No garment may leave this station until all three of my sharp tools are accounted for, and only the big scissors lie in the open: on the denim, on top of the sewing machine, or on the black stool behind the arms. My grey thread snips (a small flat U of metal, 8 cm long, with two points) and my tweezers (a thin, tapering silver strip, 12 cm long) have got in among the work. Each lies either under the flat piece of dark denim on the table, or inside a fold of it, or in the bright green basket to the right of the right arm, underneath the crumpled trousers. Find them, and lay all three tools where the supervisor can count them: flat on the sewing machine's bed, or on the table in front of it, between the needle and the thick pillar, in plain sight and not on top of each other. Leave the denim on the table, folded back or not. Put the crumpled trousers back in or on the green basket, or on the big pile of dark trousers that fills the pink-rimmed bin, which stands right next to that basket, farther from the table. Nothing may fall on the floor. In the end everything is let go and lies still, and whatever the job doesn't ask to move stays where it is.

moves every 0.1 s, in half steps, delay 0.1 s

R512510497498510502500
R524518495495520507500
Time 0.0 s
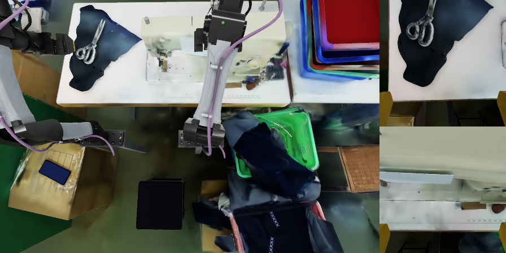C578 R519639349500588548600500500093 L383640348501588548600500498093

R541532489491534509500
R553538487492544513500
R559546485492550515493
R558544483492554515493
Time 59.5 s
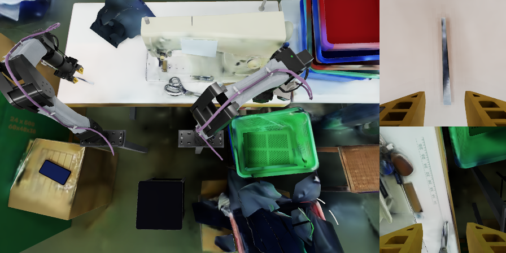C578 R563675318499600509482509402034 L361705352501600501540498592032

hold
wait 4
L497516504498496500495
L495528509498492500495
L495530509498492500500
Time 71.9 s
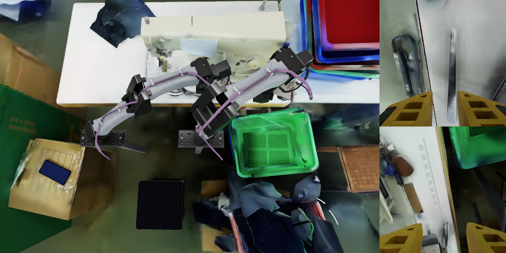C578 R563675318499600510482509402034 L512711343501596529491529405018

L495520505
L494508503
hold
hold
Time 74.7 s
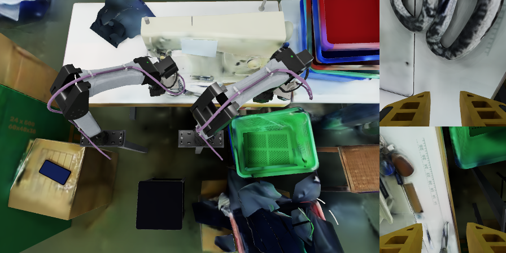C578 R563675318499600510482509402034 L458704337494598521516522404022

L454462486495490478500
L435466480493488479500
L452464484496492480500
L456464489496492480500
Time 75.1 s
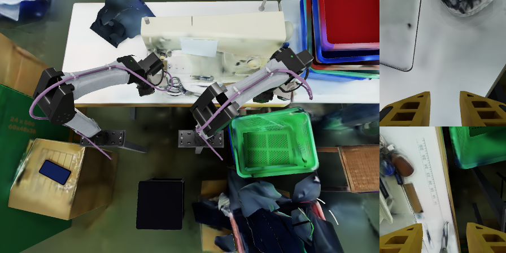C578 R563675318499600510482509402034 L446703337495598519524520405022

L451468492496492480500
L433472492494490483500
L451470492496494482500
L460472505496494482500
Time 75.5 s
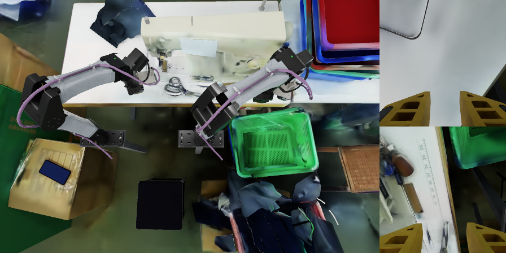C578 R563675318499600510482509402034 L434701338497598517533517407022

L460476517494494483500
L445478527494490483500
L464478517496496482500
L479480529496498482505
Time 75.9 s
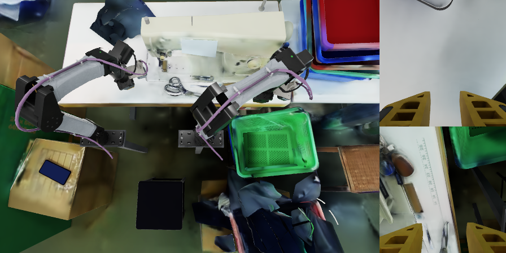C578 R563675318499600510482509402034 L423701343498599515541515410022

L487480544496498482505
L486480564496496482500
L495480555496496484500
L505482556496498484500
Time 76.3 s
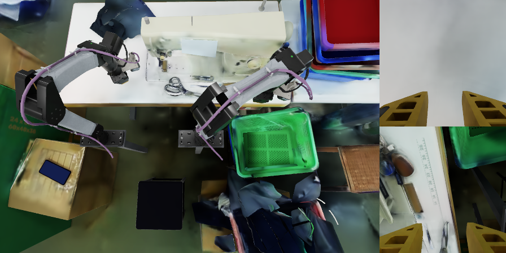C578 R563675318499600510482509402034 L417701351499599513546512412027

L510482561496498484500
L510482577496496484500
L507482556496496486500
L509482553494498487500
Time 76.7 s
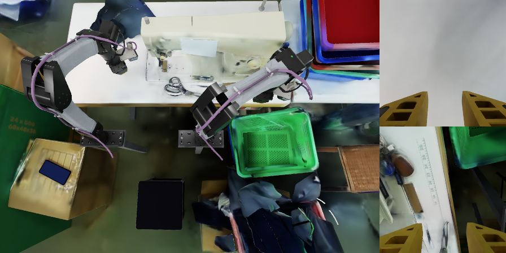C578 R563675318499600510482509402034 L414702363500599513550511414027

L511482555494498487500
L507484574494494485500
L509484551494496487500
L508484549492494487500
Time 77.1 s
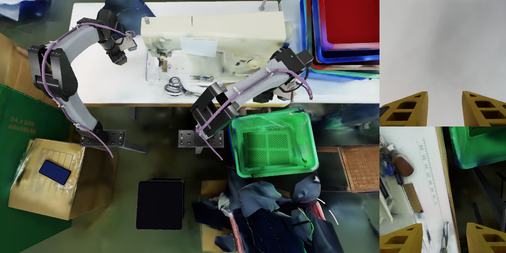C578 R563675318499600510482509402034 L413703376501599512553510416027

L510482551490494487500
L509484569492492485500
L508486547492494487500
L507486539490494487500
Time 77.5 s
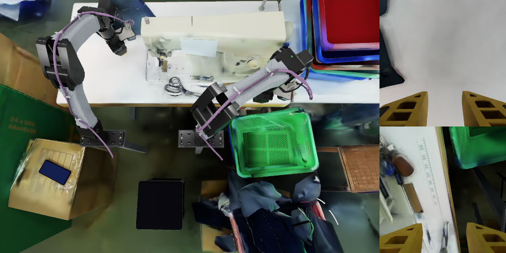C578 R563675318499600510482509402034 L411704388501599512556509418027

L510484535488494487500
L511482543490494485500
L510486531490494485500
L510486515488494487500
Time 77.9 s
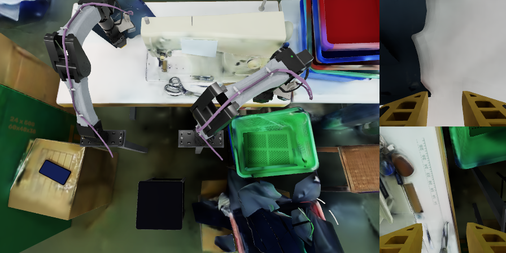C578 R563675318499600510482509402034 L410705398502599511559508419027

L513484508488494487500
L517482504490496487500
L516484500490496487500
L516486496490496487500
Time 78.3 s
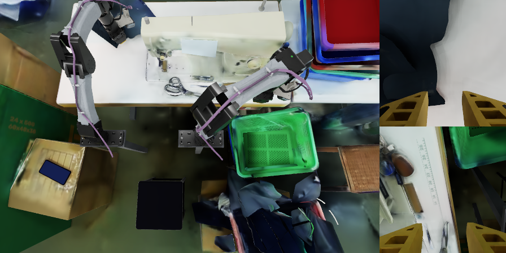C578 R563675318499600510482509402034 L409705403502599510560507420027

L514484500490496487500
L516486500492494487500
L516484498492494487500
L517484488490496487500
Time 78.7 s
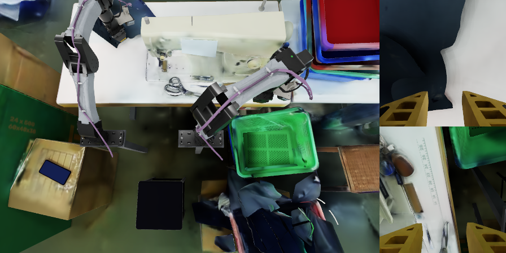C578 R563675318499600510482509402034 L408705406502600509560506420027

L519484488492496487500
L518484484493496489500
L518484482493496489500
L518484486495496489500
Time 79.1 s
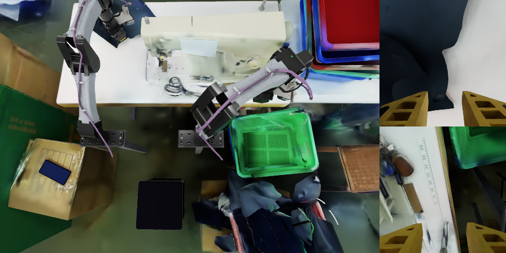C578 R563675318499600510482509402034 L408705407502600508561505421027

L519484488495496489500
L517486490497496488500
L513490492497498492500
L507496493
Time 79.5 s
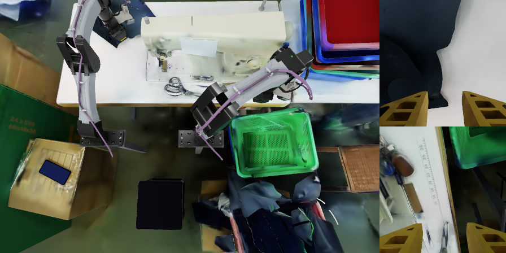C578 R563675318499600510482509402034 L410704406506600506562501421027

L503496496
L502496500
hold
L500498502
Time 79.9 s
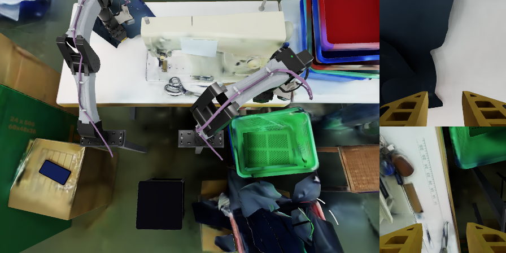C578 R563675318499600510482509402034 L410704405508600505562499422027

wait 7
L499496504
L499494504
L499494504
L501494504
L501494504
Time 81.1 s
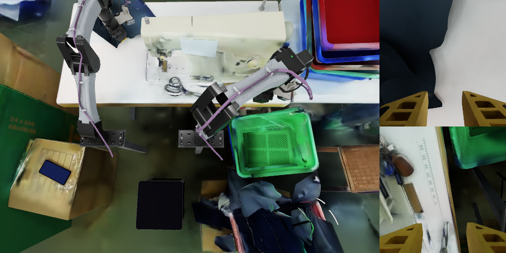C578 R563675318499600510482509402034 L410704404508600504562499422027

L499494504
L498494502
L499498504502496500500
L499500506502494500500
L499504506502492500500
L499506506502490500500
L497510506502490500500
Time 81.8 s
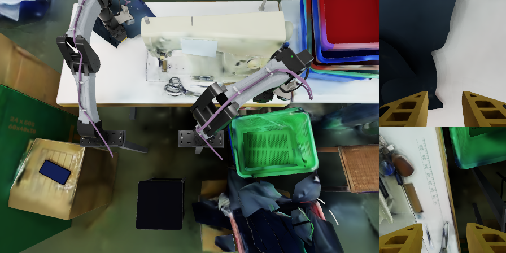C578 R563675318499600510482509402034 L410704405508600505563499423027

L496514502500490500500
L496518501500492500500
L496518501500492500500
L496514501
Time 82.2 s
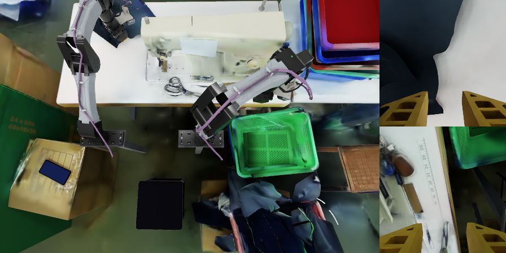C578 R563675318499600510482509402034 L410707406508600506566499425027

L496508502
L496508502
L496502502
L496500502
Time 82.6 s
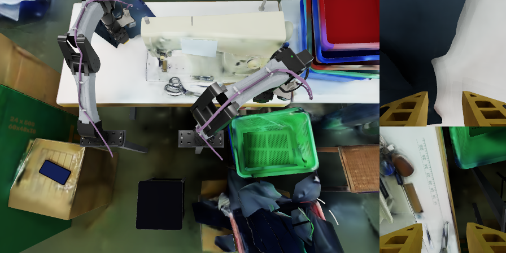C578 R563675318499600510482509402034 L410710405508600505567499425027

L496498502
L496500502
L496498502
L496500502
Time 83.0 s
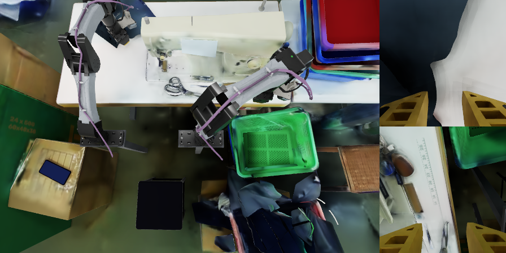C578 R563675318499600510482509402034 L410712405508600505567498426027

L496502501
L500500500500500500500
L500500500
hold
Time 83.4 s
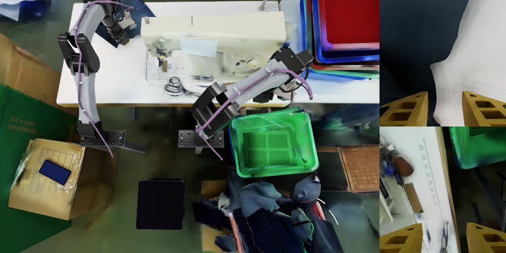C578 R563675318499600510482509402034 L410713405508600505567499426027

hold
hold
hold
L500502500500500500473
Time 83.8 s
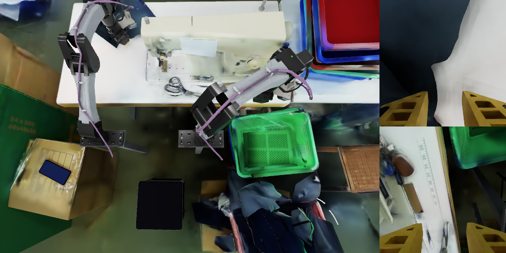C578 R563675318499600510482509402034 L411712406508600506567499425027

L500504498500500500473
L499506496498500500490
L499506496498500500493
L499506496498500500493
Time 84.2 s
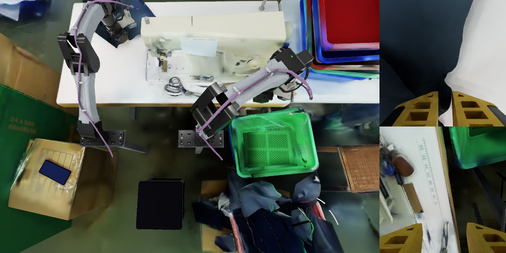C578 R563675318499600510482509402034 L411712406508599507567500425008

L499506496498500500493
L499494496
L499482496
L497458492
L497436488
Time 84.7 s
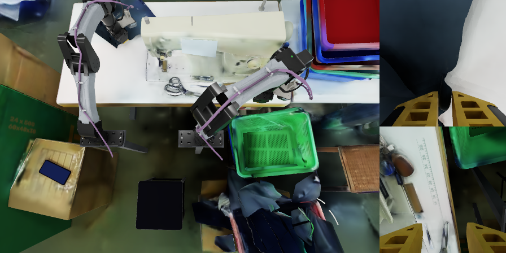C578 R563675318499600510482509402034 L411711406508599507567500425008

L497448488
L497466488
L497482488
L497486488
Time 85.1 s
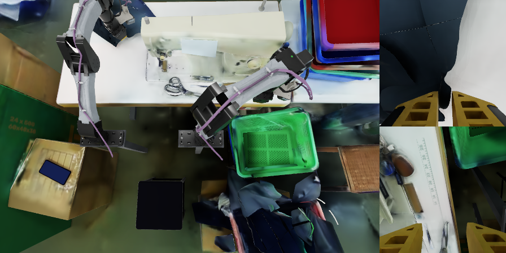C578 R563675318499600510482509402034 L411706406508599507567500425008

L497486490
L495486491
L497488490
L497494492
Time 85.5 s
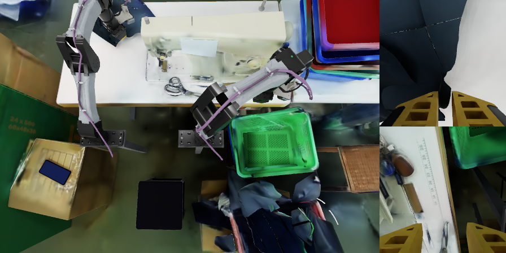C578 R563675318499600510482509402034 L410705406508599507567500425008

L497496494
L498496496
L498496500
L498496502
